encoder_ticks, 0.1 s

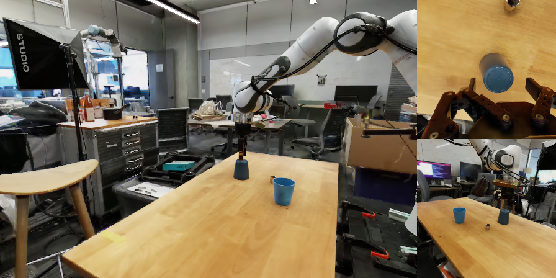R joints -9 33 -4 -98 5 130 -31, 648 -149 96, -3 1 -100, -27 96 2, 87. Camera 252 812 400, 51 -84 -20, -86 -52 0
1943,2428,1997,932,2100,3529,1692,87

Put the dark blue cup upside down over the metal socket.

1939,2452,2001,934,2104,3566,1686,88
